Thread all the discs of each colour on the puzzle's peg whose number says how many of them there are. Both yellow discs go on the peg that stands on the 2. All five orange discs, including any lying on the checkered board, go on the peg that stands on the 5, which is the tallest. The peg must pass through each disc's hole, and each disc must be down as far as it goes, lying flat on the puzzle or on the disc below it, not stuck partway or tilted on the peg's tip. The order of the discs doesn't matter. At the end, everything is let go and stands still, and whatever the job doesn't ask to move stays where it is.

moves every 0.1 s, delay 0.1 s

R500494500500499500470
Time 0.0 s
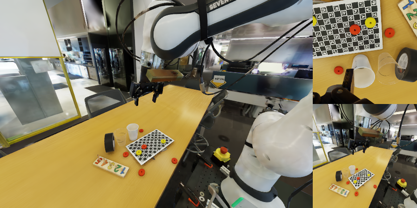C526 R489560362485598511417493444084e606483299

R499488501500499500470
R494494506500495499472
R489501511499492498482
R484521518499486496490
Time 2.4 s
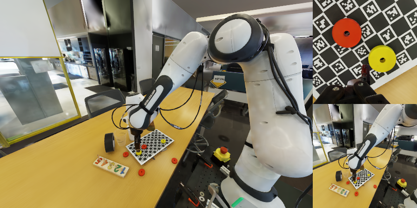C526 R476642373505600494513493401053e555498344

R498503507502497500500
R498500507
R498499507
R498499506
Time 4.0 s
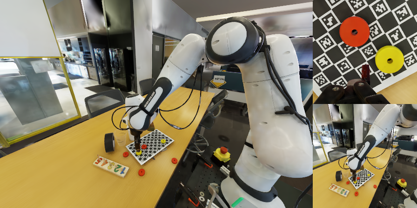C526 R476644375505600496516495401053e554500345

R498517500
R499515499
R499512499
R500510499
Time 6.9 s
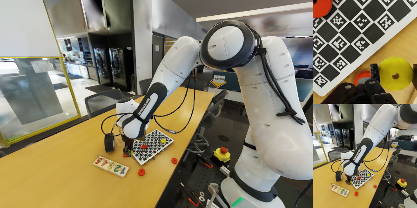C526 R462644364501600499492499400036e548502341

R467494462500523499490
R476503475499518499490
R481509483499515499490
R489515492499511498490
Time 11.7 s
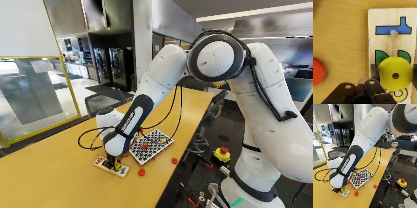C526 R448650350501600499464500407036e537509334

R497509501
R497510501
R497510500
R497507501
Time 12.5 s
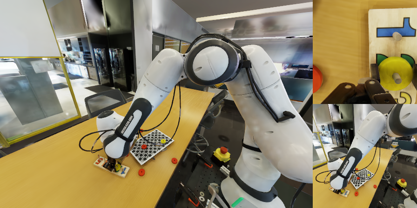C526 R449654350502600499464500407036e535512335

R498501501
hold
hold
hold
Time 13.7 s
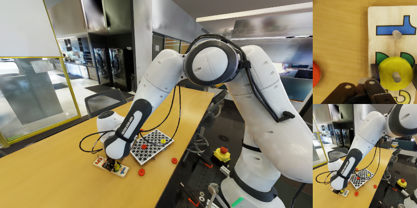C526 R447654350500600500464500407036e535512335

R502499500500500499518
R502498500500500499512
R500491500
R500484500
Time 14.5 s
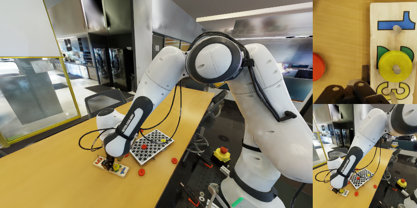C526 R447651351499600501464500407054e537510335

R557466534498500497500
R569470540497499497500
R576475543496498497500
R577478542496498497500
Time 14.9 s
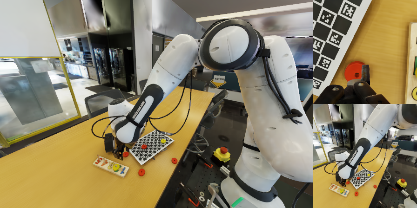C526 R461643363501600502463502407054e547501337

R576481540495498498500
R573483538496498499500
R572485539496498500500
R570487540496498501500
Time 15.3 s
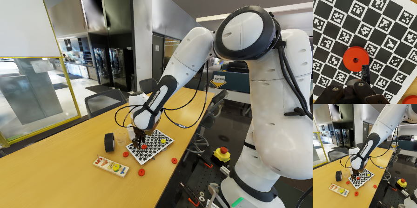C526 R483640378504600499463501407054e558495340

R566490540497498501500
R563493539497498501500
R552496532497498501500
R543498526497498502500
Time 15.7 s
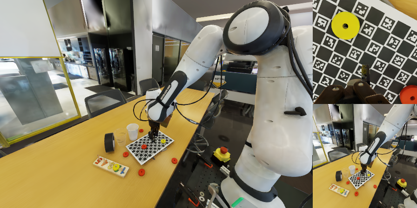C526 R505639392506600498463500407054e567491341

R530499519498498502500
R522500514498498502500
R513501509498498503500
R508502506499498503500
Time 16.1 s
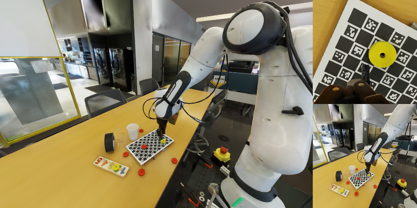C526 R516641399507600496463499407054e570491343

R503504503499499503500
R500505501
R498504501
R497503502
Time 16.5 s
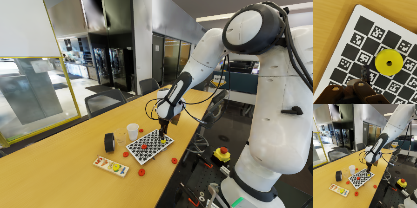C526 R519642399506600497463499407054e570491344

R496502502
R496501503
R496500503
R496500503
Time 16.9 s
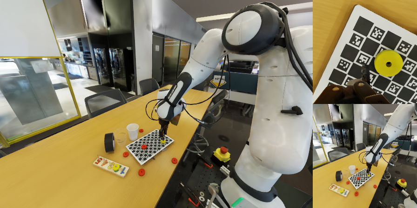C526 R519642399506600496463499407054e570491344

R497500502
R496500502
R496500501
R497500500
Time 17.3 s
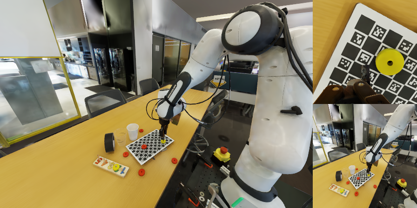C526 R519642400505600496464498407054e570491344

R498501499
hold
hold
hold
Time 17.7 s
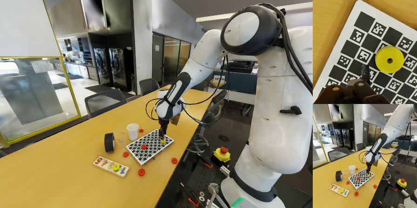C526 R518642400504600496464498407054e570492345

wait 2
R500507500
R499514501
R498519501
R498517502
R498516502
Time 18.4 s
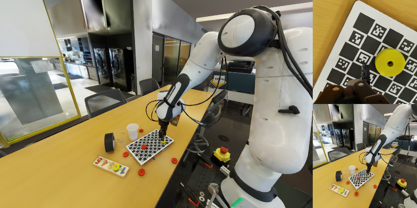C526 R518645400505600495464497407054e569492346

R499513501
R499512501
R500511501
R500511500
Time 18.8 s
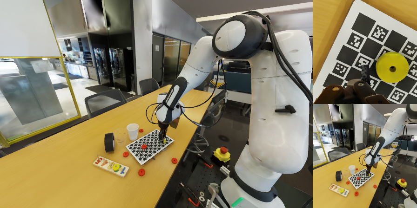C526 R518649399505600495464497407054e566495349

R501511500
R501509501
R500506501
R500503502
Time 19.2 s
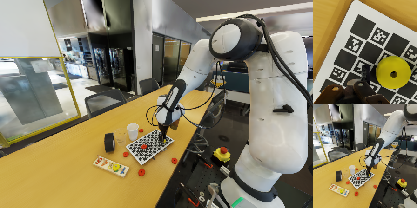C526 R518652399505600495464497407054e565496350

R500501502
hold
hold
hold
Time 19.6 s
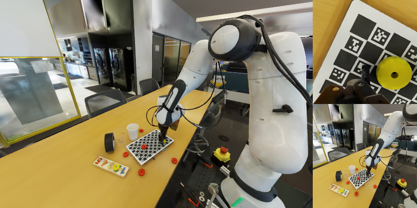C526 R518653399504600495464497407054e565496351

hold
hold
hold
R502501500500500499460
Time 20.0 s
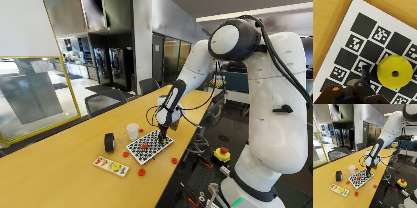C526 R518653399504600495464497407054e565497351

R502500500500500499460
R501500500500500499460
R501500500500500499460
R501499500500500499463
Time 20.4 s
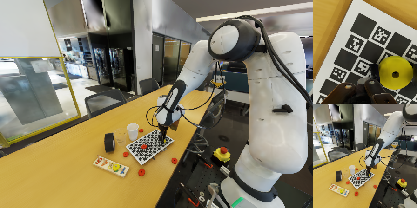C526 R518653399504600495464497407036e565497351

R501499500500500500463
R501493500500500500463
R500487500
R493480494
R485474488
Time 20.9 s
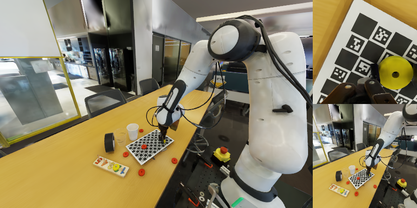C526 R518653400504600496464498407036e565496350

R469472475
R456473464500499500490
R444476453501499501490
R439480448
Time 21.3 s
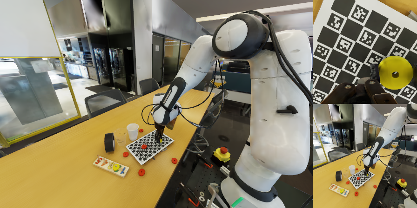C526 R509647395504600497464498407036e564495347

R437483446
R437485448500500500490
R437488451
R436492452500501500490
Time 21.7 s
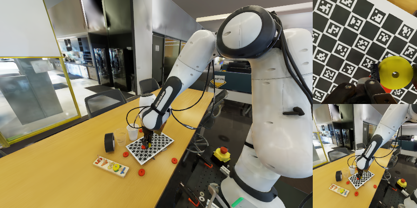C526 R489643379502600498465499406036e560494341

R435497452500501500490
R434501452500500500490
R437503454
R439505456500500500490
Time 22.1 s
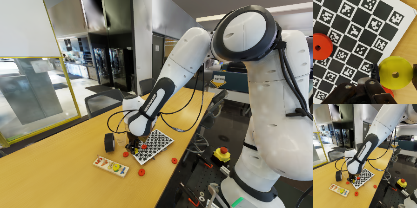C526 R470640365500600499464500407036e553497337

R447506463
R455507469
R465508476
R472509482
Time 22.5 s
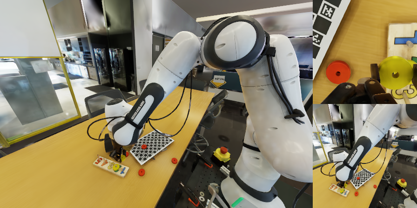C526 R455641354499600500464500407036e545502335

R482511488
R489513492
R494512494
R496511495
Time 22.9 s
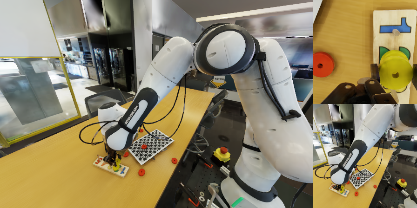C526 R450645351499600500464500407036e541505334

R496506495
R496503495
R497501495
R497500495
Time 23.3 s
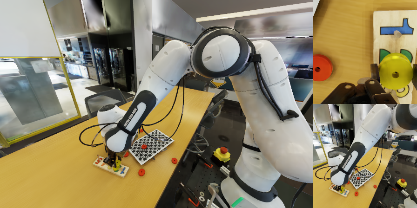C526 R450647351500600500464500407036e540507335

R497499495
R498500495
R499500496
R500500498
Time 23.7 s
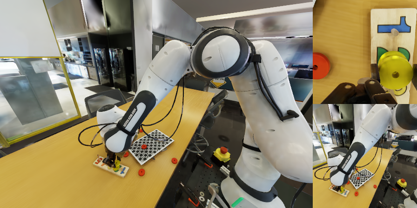C526 R449647350500600500464500407036e540507335

hold
hold
hold
hold
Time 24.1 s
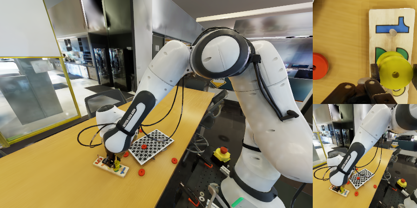C526 R449647350500600500464500407036e539507335

hold
R499503500
R497505500
R497505500
R497504500
R498503500
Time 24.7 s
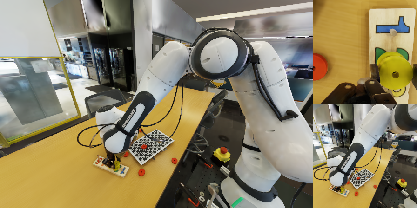C526 R448648350501600500464500407036e539508335

hold
hold
hold
hold
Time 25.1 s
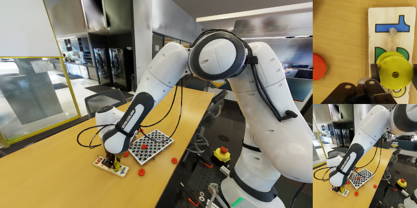C526 R448648350501600499464500407036e538509335

hold
R500501500
R500502500
R500503500
R500503500
R499504501
R499503501
R498503501
R498504501
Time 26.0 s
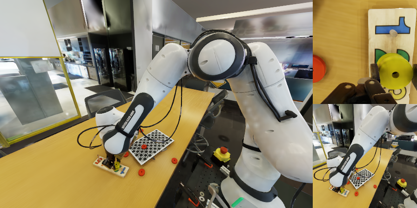C526 R448649350501600499464500407036e538509335

R498505501
R499507501
R499510501
R499510501
R499510501
R499510501
R499510501
R499510501
R499510501
R499510501
R499510501
R499507501
R499504501
R499507501
R499510501
R499510501
R499510501
R499510501
R499510501
R499510501
R499510501
R499510501
R499510501
R499507501
R499504501
R499507501
R499510501
R499510501
R499510501
R499510501
R499510501
R499510501
R499510501
R499510501
R499510501
R499507501
R499504501
R499507501
R499510501
R499510501
R499510501
R499510501
R499510501
R499510501
R499510501
R499510501
R499510501
R499507501
R499504501
R499507501
R499510501
R499510501
R499510501
R499510501
R499510501
R499510501
R499510501
R499510501
R499509501
R499507501
R499504501
R499507501
R499509501
R499509501
R499509501
R499509501
R499509501
R499509501
R499509501
R499509501
R499509501
R499507501
R499504501
R499507501
R500509501
R500509501
R500509501
R500509501
R500508501
R499503502
R499499502
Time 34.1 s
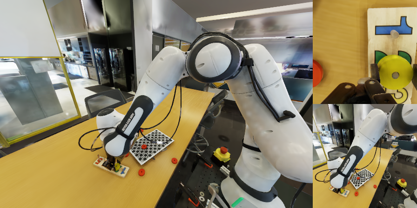C526 R448652349501600499464499407036e537510336

R499499502
R499499502
R499499502
R500499502
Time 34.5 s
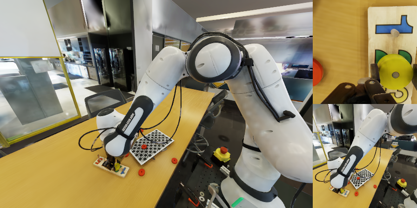C526 R448652350500600499464499407036e537510336

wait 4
R500499500501500500517
R500498500501500500517
R500498500501500500517
R500498500501500500512
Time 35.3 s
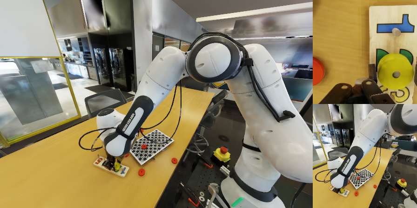C526 R448652350500600500464500407041e537510336

R500491499
R500484498500499500500
R502475503501486498500
R505468509501474495500
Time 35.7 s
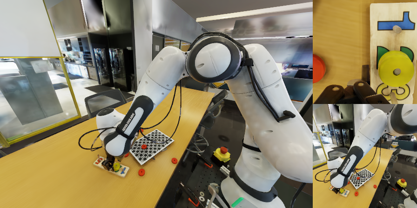C526 R447651350500600500464500407054e537510336

R509467517502463492500
R512468523501458491500
R513475528501456491500
R514482530500455490500
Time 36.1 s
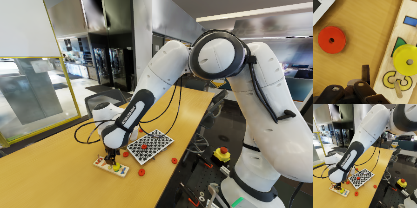C526 R448644356505600505498505400054e539509337

R515489530500454490500
R514494529500454490500
R512501525500456490500
R510507522499459491500
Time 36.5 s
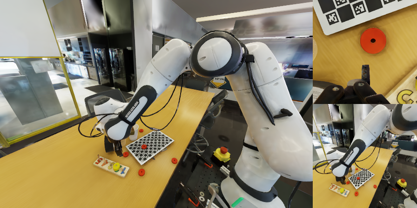C526 R452641367510599511542506409054e541508341

R507511514499466492500
R505513508498472493500
R502512503498480495500
R501510499498486496500
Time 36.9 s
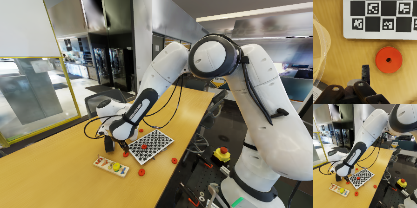C526 R454645373513598516569503427054e540510343

R499505498498491498500
R498501497498495499500
R498499497498496499500
R498498497498497499500
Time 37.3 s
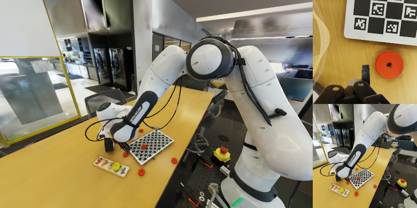C526 R455647374514597518574502432054e539512344

R499498497498497499500
R499498496497497499500
R500499497498498499500
R501499498
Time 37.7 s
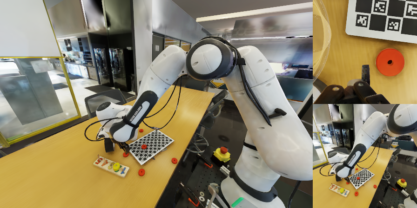C526 R454647373513598517575501434054e539512344

hold
hold
hold
hold
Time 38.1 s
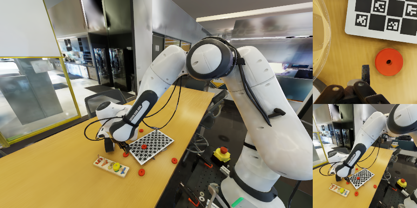C526 R454647373514598516576500435054e540512345

R500508501
R500514503
R500518504
R499515504
R498514505
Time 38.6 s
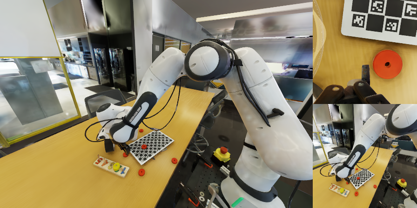C526 R455650373515598515575499434054e539513345

R498512505
R498511505
R499511506501499503500
R499511506502499503500
